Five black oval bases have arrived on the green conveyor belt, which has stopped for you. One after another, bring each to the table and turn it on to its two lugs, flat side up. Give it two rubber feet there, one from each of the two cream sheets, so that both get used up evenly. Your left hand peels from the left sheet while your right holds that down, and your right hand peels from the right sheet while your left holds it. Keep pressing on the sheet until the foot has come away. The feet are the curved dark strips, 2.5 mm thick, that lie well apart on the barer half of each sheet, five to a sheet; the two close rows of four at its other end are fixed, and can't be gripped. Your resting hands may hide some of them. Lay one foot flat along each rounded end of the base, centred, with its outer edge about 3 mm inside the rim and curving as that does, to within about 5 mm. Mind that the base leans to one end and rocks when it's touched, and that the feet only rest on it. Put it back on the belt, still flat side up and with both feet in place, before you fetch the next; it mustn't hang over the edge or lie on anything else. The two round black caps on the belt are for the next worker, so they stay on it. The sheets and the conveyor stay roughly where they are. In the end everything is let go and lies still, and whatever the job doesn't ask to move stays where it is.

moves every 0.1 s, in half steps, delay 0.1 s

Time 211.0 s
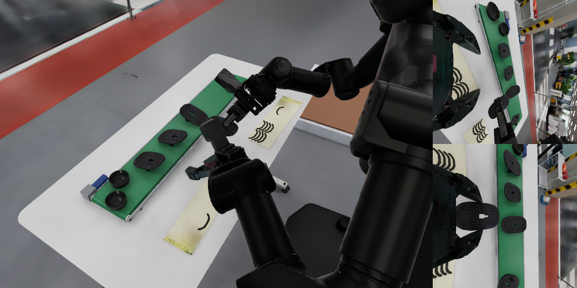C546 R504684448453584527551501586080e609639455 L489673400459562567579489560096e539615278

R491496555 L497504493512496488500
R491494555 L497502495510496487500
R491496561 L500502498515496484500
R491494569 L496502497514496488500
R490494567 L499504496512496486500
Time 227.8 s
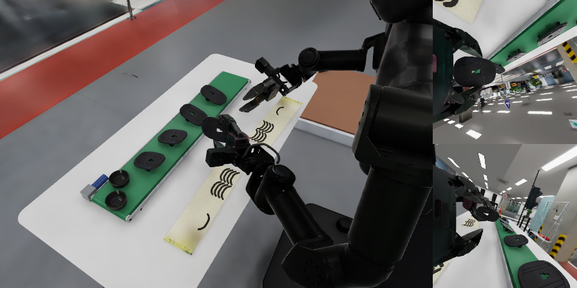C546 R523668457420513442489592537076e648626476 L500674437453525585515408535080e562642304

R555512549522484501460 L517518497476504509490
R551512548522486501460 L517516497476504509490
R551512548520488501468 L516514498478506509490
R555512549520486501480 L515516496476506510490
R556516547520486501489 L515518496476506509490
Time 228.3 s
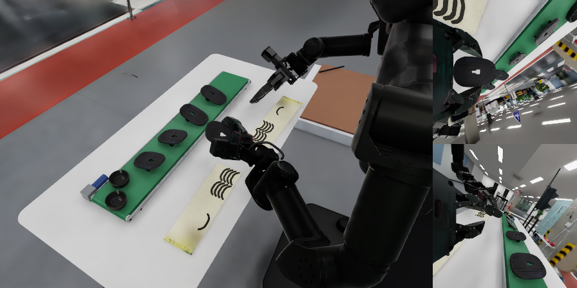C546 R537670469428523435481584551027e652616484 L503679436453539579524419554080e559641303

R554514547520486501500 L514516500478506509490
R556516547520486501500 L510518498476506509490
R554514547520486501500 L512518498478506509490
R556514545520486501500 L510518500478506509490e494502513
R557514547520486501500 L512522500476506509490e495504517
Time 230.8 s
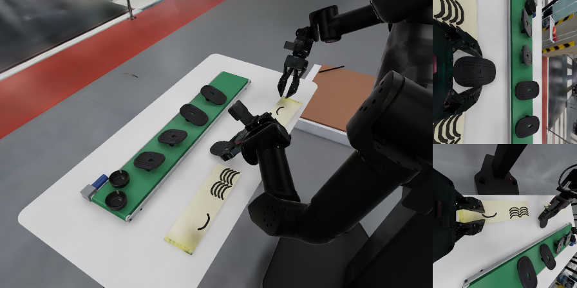C546 R574690500471585455423507563020e659591494 L507699433443575534552500586080e546641327

R501508496518484503500 L506502501500500500514
R503504496506492501500 L506504499500500498507
R502502498 L506504499
L504502501
hold
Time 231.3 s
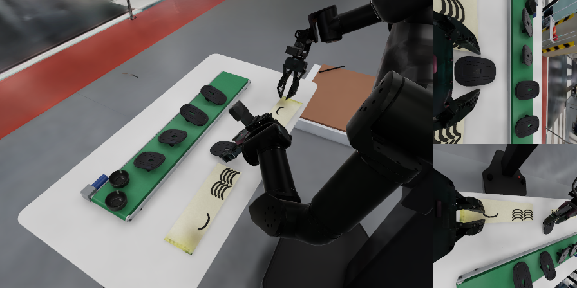C546 R574692499474588460418501557020e659589494 L507699434443575535551499586096e546641327

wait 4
L494470499
L490442500
L502430516502510502500
L524438530501522504500
L530450529501522504500
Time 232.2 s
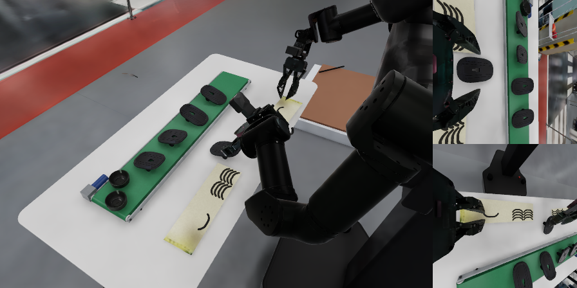C546 R575692500473588460418501557020e659589494 L510690435446575538556499583096e544640327

L540474532504520503460
L551494536502522502460
L563504540500524502460
L540498530502514502460
L538500528502514502460
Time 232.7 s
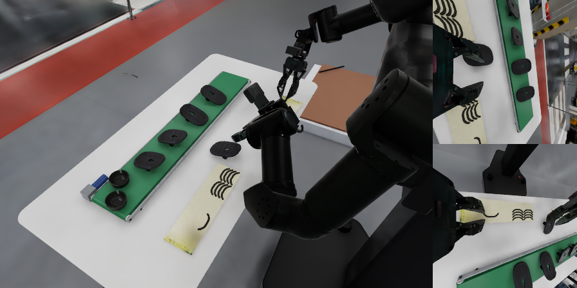C546 R575692500473588460418501557020e659589494 L522687443453574548570499571056e542639330

L549502536502520502460
L564504542502524500462
L538502526500514500475
L538500526500514502489
L549500536502520502500
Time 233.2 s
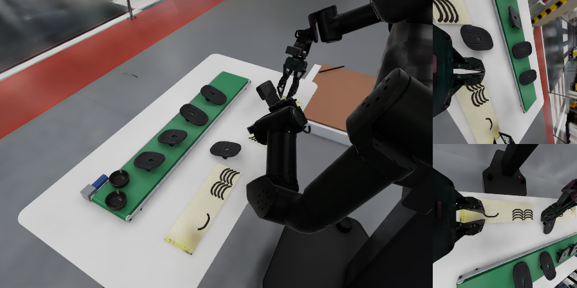C546 R575692500473588460418501557020e659589494 L533688451460573555580498560000e543639334

L564502542502524502500
L536502526502514502500
R495504493 L538502528502514502500
R490508488 L549504536502518502500e489490531
R485508481 L564502542502524502500e490488539
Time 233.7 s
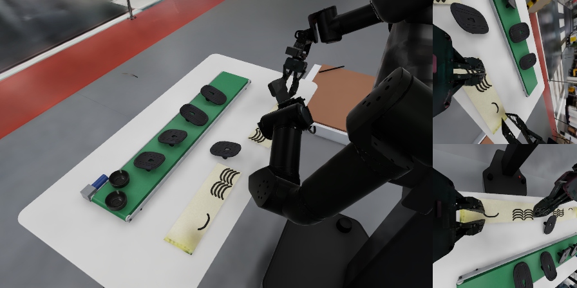C546 R574692499474588461418501557020e659590494 L546689459469572562588498547000e543639339

R490504486 L536500526500514502500
R488506486 L536504526500516502500
R486512484 L549510536502522502500
R485512479500498500500 L549508534501522504500
R488512484 L535518524501526504500
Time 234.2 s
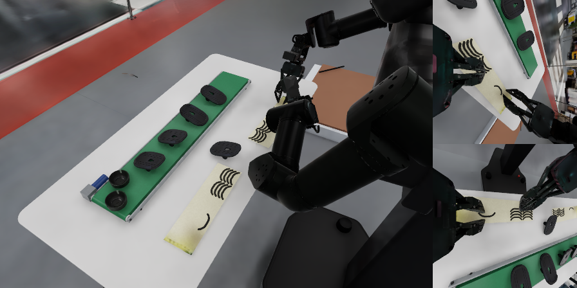C546 R572695496474588461418501557020e659594493 L558690466479571567595498532000e542637346

R488512488 L526530518504532503500
R493512491 L507532509501534504500
R495510495500498500500 L496528501501534504500
R498510500 L488518502501518504500
R496510499 L488518498
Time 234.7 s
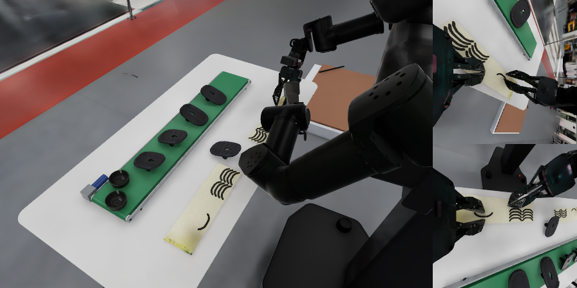C546 R570699493474588461417501555020e657599492 L565697470499569572600499503000e536632348

R498510500 L500514500
R498510500 L500514502
R500504500500500500490 L502508502
R502502500500500500490 L500508498
R502502498500500500489 L503508496
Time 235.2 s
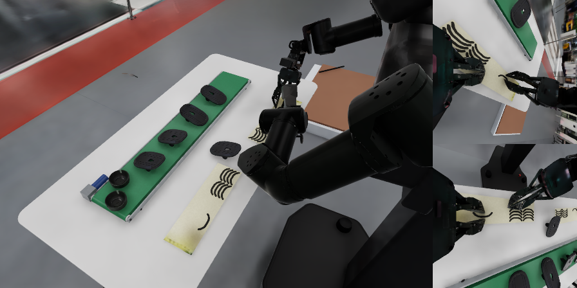C546 R569700494474588461417500555016e657601491 L564699471499568573600499502000e535632348

R502504498500500498493 L503508494
R504504499500500498491 L503508494
R502504498500500500494 L503508494
R504500499 L503508494
R504494499 L503506494
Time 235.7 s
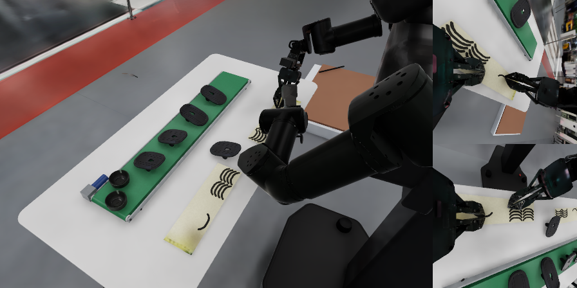C546 R569700494474588461416500555004e657601491 L564699471499568573600500502000e536632348

R504486499 L503506494
R500478500 L503506494
R498470502 L503506496
R498466500 L503506496
R500464500 L501506496
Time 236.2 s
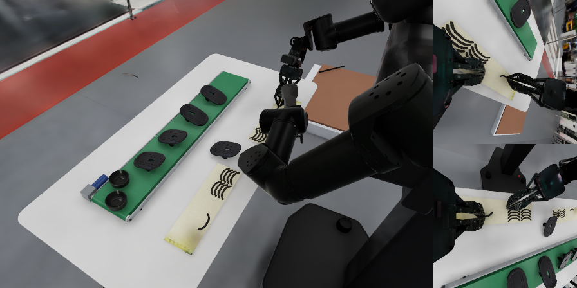C546 R570696493474588460417500555004e658597492 L564699471499568573600499502000e536632348

R500468500 L501506494
R500474502 L501506494
R500470500 L494492501e489490506
R500462500 L489476506e484484512
R500474502 L487478508
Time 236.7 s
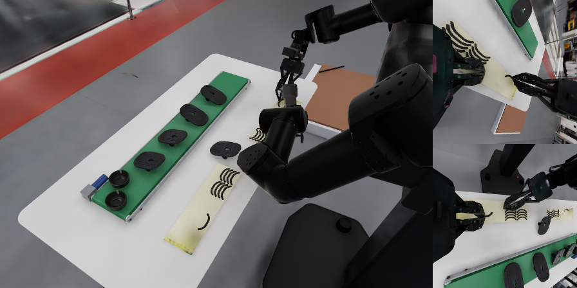C546 R570688493474588460417500555004e659590494 L564699470499570572600499502000e535632349

R500492500 L490480513
L492484511
L492484511
L495488509
L497494506
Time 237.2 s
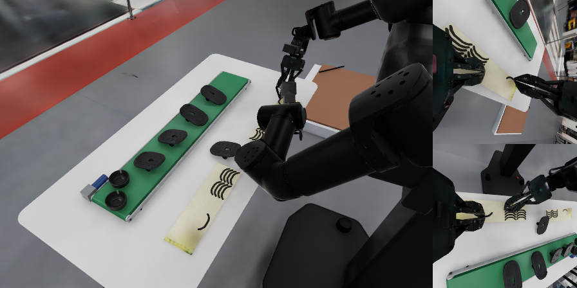C546 R570686494474588461417500555004e659586495 L563697471499570572600499502000e534630349

L499496504
hold
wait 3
R487492492498500498497 L497470495498504502519
R474486482497500495497 L495442493496506501519
R458486473 L476444474498506502516
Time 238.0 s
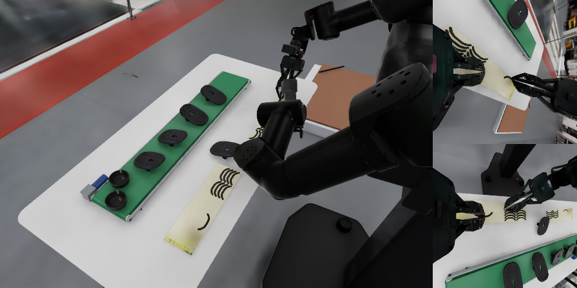C546 R569686492476589460417503555004e658589495 L563693471500570571600500500007e532629349

R454492473498498500497 L465466450498506502507
R454498469 L459482435496506501500
R469496481 L479486464
R472496482 L476496462498504502500
R469500481498500498497 L472502443496506501500
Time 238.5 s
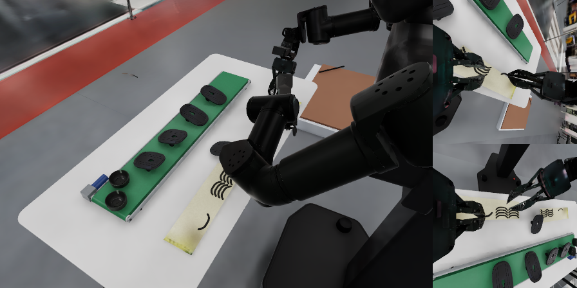C546 R561685487477588459416504554004e655598493 L556685462502571570600501497018e524625342

R458498469 L458508431496504501500
R469498481 L477506454
R470498481498500500497 L477504454496504499500
R467500479 L472502443496506499500
R458500473498498498497 L456506432495504503500e486482435
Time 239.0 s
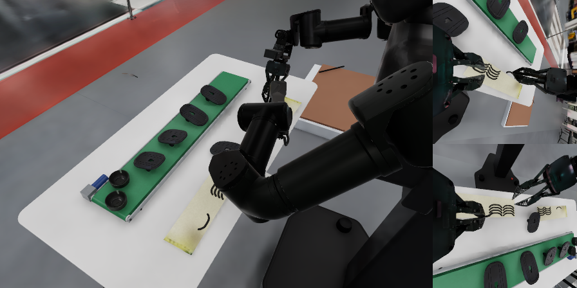C546 R553686481479588458417506555004e648606492 L549685449505573569600501492019e518621329

R472498484 L476506456e496492457
R470498483 L481504455496504499500
R469500481498500498497 L475506441496506499500
R462500470 L456506432496504501500
R472500484 L476504456
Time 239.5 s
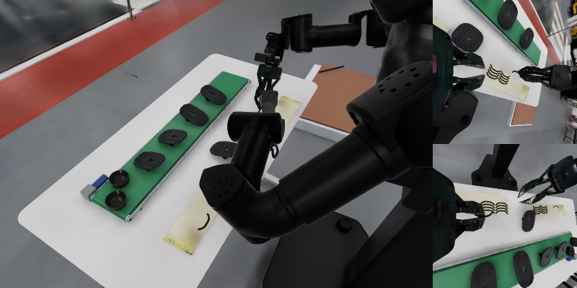C546 R546686475481588456416509554004e641612490 L541685435507574566599502488019e515616316

R472500484 L474504456498504500500
R469502481498500498497 L474504443496506499500
R460500472 L458508429494504501500
R472500484 L476504456e506486458
R474500484500500498497 L475504454498502502500e508486459
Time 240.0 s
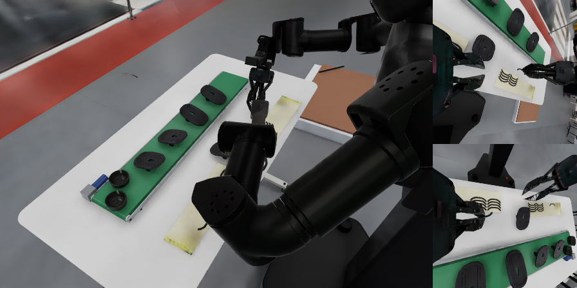C546 R538686470482588455416510553004e633616488 L533686423509576564599502484019e514609304

R469502481 L475504441496504499500
R460500472498498498497 L462508429494504499500
R474500484 L476504456
R472500486 L475504454498502502500
R469502481498500498497 L472504443498506500500
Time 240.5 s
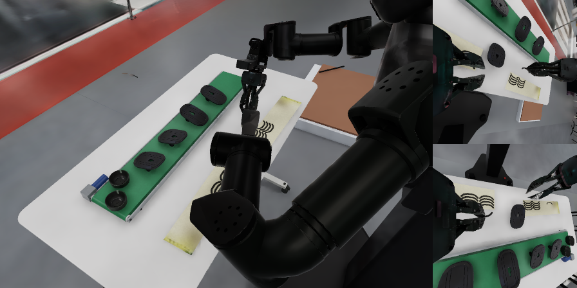C546 R531687465484588455416512553004e625619486 L526686411510577563598502481019e516603294

R462500472 L460508429494504501500
R474500484 L473506453
R474500484498500498497 L477504454496502499500
R469502481 L472504443496504499500
R460500474498500498497 L458508429496504501500
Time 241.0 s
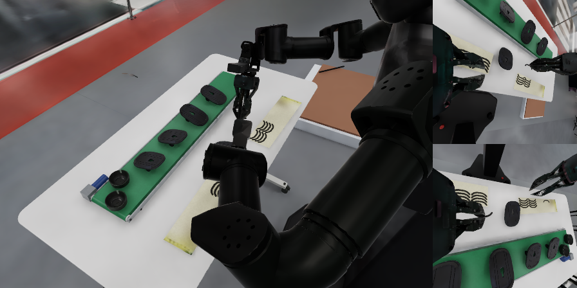C546 R524687460486587453416514553004e617621483 L519686399513579561597502477019e518596285

R474500484 L475506452
R474500484 L473506451496502499500
R469502481500500498497 L470504443496504499500
R462500472498498498497 L456508429494502501500
R474500484 L473506451
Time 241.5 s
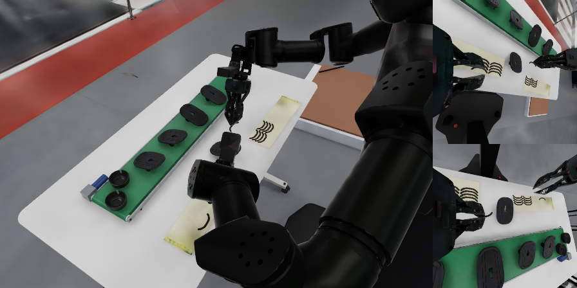C546 R516688454487587452416516552004e608621479 L511687385515580558596502473019e522590277

R474500486498500498497 L473506453496502499500
R469502481 L470504443
R460500474498498498497 L457508427496502501500
R474500486 L473508449
R472500484 L475508450494502499500
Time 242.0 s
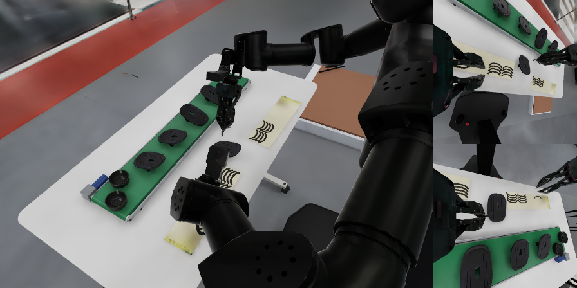C546 R510689449489586451416519552004e600621476 L504687374516581557595502470019e525586273

R463502478501500496497 L473506441494506499500
R469500477 L471506449
R472500484498500498497 L476504458496504501500
R472504486499500496497 L479504454494508499500
R473504480497498495497 L473506451494506501500
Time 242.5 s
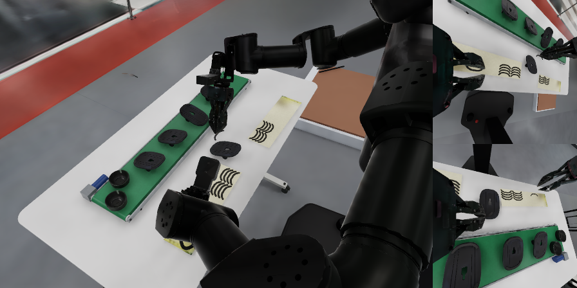C546 R502689443491586450417521551004e591620470 L498687362519583553594502465019e527584270

R478506484 L476504460494506501500
R487510492499500496497 L483504465494506501500
R489510490 L484504471494506501500
R493512493497500495497 L488504476496506501500
R497514493 L487504482496506501500
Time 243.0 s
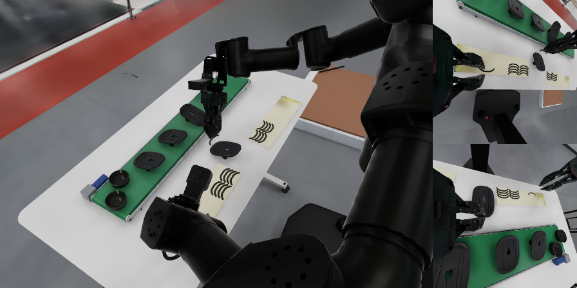C546 R498691440494586448417525550004e584618466 L493688354521585548591501459019e527584270

R498508500 L496502489
R500508498 L495502491496504499500
R502510498 L494504487496506499500
R502510498e495492505 L493504491498506502500
R504512499e495490505 L495508491496506501500
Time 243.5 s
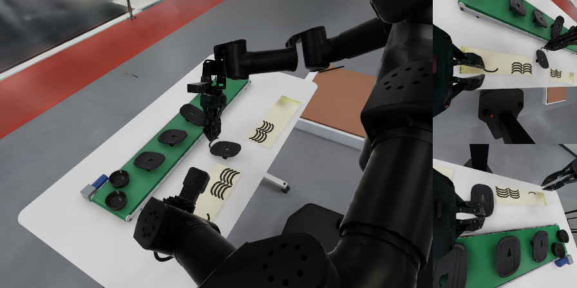C546 R498694438495585447418527550004e582618464 L491689351522587544589500454019e527584271

R503514507 L499512494496506499500
R503510505 L499510496e502514502
R502506502 L501506494e504510499
L503504494
L503504494
